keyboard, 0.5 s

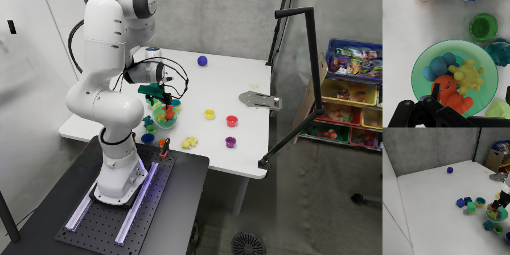R -183 804 1018, 0 100 -1, -93 0 36, 88. Camera 940, -1 69 73, 100 1 0

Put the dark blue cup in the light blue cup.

> a29 f5 s68 e6
